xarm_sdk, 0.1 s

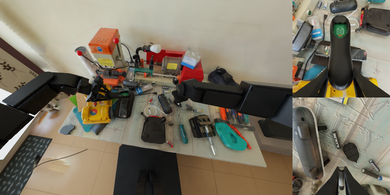R 490 -178 72, 6 1 -100, 30 -95 1, 9. L 472 226 159, 7 -69 -72, -99 -11 0, 41. Base. Camera 216 25 594, 49 -1 -87, 0 -100 1
right.set_servo_cartesian([490.4, -178.2, 72.0, 179.4, -3.4, 17.6])
right.set_gripper_position(77)
left.set_servo_cartesian([472.2, 226.1, 159.1, 179.9, -44.1, -83.8])
left.set_gripper_position(352)
base.move(0.0, 0.0, 0.0)

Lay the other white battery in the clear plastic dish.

right.set_servo_cartesian([487.1, -150.1, 72.9, 179.5, -3.3, 16.2])
right.set_gripper_position(27)
left.set_servo_cartesian([472.2, 225.9, 159.3, 179.9, -44.1, -83.8])
left.set_gripper_position(264)
base.move(0.0, 0.0, -0.1)
